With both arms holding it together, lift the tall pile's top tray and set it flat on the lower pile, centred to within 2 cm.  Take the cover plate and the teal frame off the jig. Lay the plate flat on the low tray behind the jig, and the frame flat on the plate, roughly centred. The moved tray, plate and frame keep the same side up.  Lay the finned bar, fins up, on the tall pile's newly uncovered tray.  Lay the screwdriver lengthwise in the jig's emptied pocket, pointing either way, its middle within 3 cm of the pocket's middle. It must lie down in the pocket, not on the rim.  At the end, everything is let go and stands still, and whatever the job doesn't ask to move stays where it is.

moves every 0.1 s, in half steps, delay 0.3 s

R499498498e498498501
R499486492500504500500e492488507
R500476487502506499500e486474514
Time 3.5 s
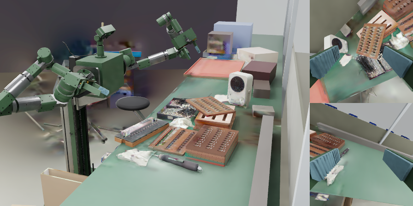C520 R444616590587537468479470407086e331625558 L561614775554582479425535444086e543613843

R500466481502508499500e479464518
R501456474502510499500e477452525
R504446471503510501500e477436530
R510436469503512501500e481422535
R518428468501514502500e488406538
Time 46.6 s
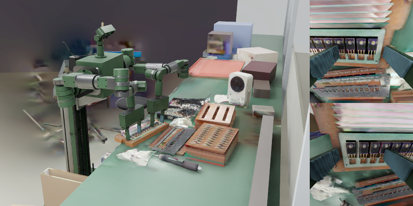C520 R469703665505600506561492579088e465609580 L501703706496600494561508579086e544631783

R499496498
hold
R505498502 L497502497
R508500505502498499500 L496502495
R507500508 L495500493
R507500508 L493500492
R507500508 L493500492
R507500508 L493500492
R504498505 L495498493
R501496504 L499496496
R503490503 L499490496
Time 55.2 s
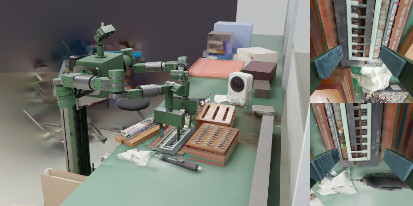C520 R518695641503600508588501452088e460609574 L538698689496600493408499539074e542624777

R505474485 L494494500
R503484490 L496496501
R503484490 L496496501500500500486
R504478488 L496494499500500500486
R505474485 L494492500500500500494
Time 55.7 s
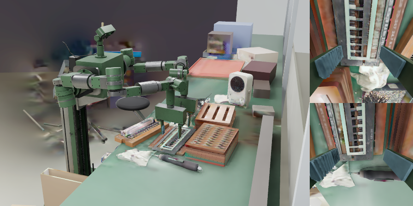C520 R519689637504600508587501452088e458606573 L537696689496600493408499539073e542623777

R505476485 L494492500
R505476485 L494494500
R505474485 L494494500
R505474485 L494494502
R504476488 L494494502
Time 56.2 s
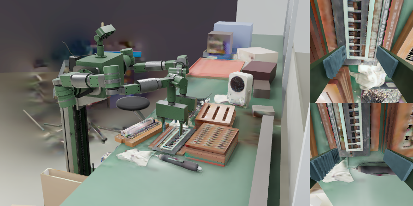C520 R520684634504600508588501452088e457604572 L536695689496600493408499539060e542622777

R504484492 L496496499
R504486492 L496496499500500500487
R503484490 L496494501500500500487
R503482490 L496494501500500500494
R503484490 L496496499
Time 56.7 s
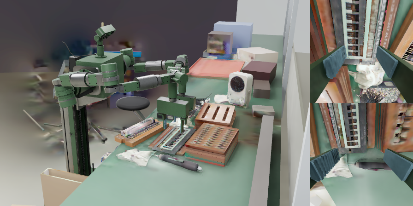C520 R522678631504600508587501452088e455602572 L534693689496600493408499539056e542621777

R503486490 L496496499
R504486492 L496496501
R502488493 L498496501
R502488493 L498498501
R502490495 L498498501
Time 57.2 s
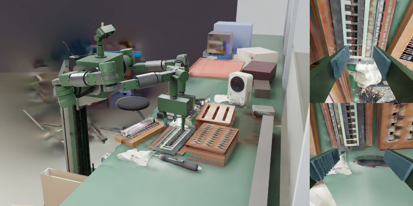C520 R522674628504600508587501452088e454600572 L533692689496600493408499539046e542620777

R502490495 L498498501
R501492496 L497498499
R501492497 L497498499
R501494497
R501494496 L498498501
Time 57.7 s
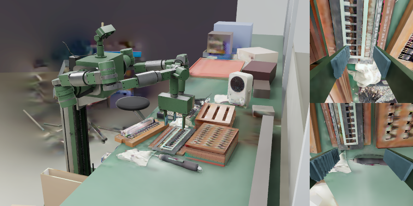C520 R523671627504600508587501452088e454599572 L533691689496600493408499539046e542620777

R501494496
R501494497
R501496497 L498498501
R501496497
R499494498
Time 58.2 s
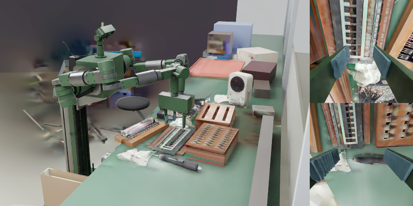C520 R523670626504600508587501452088e453599572 L532691689496600493408499539046e542620777

R499494498
R501496497 L498498501
R501496497
R501494497 L498498501
R501494497
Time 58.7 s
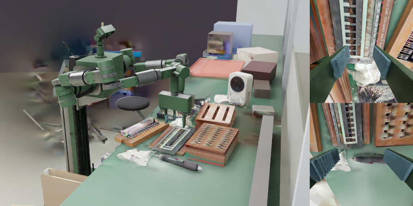C520 R523669625504600508587501451088e453598572 L532691689496600493408499539046e542619777

R501496497 L497498499
hold
hold
hold
hold
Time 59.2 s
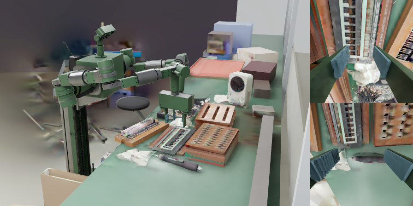C520 R524668625504600508587501451088e453598572 L532690689496600493408499539046e542619777

R499500498500502500500e501500502
R502504495501510502500e502502499
R505510492499518503500e502506499
R508516487499526503500e503510497
R508522482501534502500e501512496
R512526479501540502500e500514494
R512530474499546503500e502518493
R511532473499550503500e502520493
R513536470499554503500e502520493
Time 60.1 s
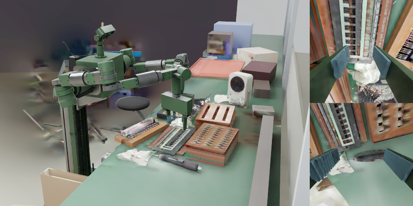C520 R525670623504600508576502435088e453599571 L532690689496600493408499539046e542619777

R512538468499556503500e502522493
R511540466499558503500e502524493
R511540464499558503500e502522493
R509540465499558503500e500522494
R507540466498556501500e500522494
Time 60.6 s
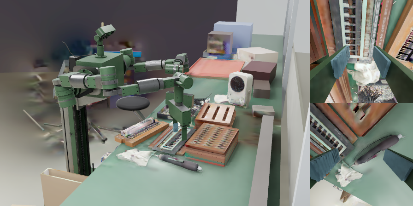C520 R529680614504600505532503405088e454605569 L532690689496600493408499539046e542619777

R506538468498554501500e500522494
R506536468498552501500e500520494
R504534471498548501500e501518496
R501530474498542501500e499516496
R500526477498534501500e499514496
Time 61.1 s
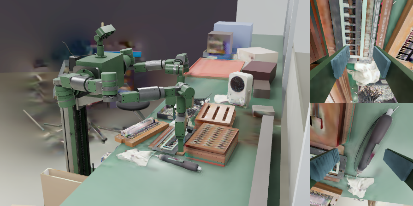C520 R531690605504600501479502402088e454610568 L532690689496600493408499539046e542619777

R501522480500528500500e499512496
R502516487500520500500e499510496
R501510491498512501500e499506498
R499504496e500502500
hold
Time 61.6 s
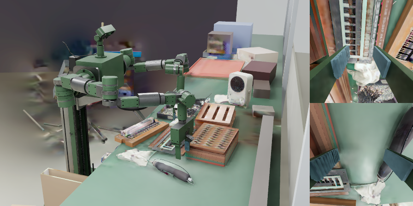C520 R531696600504600498448500415088e454614567 L532690689496600493408499539046e542619777

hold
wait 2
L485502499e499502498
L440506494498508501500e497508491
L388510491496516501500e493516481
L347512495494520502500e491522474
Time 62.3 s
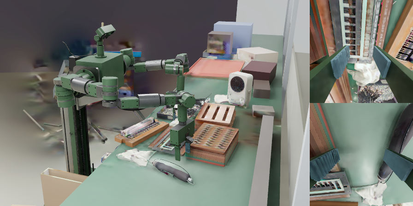C520 R531697598504600497444500417088e454615567 L531690689496600493408499539046e541620777

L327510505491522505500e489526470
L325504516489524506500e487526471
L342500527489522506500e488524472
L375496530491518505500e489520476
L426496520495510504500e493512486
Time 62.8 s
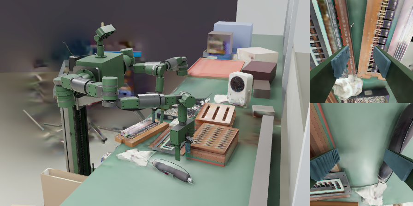C520 R531697598504600497444500417088e454615567 L497692689492599488415500552046e540624772

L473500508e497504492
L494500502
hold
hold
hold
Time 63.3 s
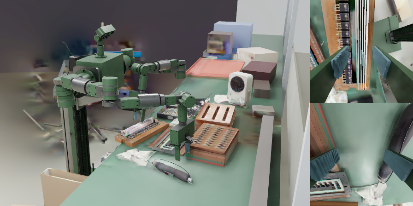C520 R531697598504600497444500417088e453615566 L474692694488598484421500561046e538627767

R486500450500510500500e474504475
R452500360502530499500e423510434
R440500339500534500500e408510429
R465500415500518500500e451504464
R492500484
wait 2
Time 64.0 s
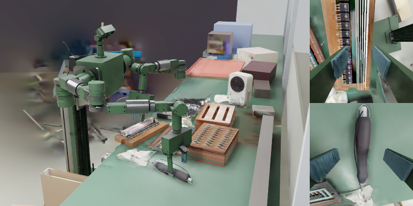C520 R523697575503600496431499428088e442616557 L474692694488598484421500561046e538627767

hold
R496510506500498500494 L499510498
R490520512500498500494 L496518495
R488522515500498500500 L496522495
R488522515500496500500 L497522497
R488522513 L495520498
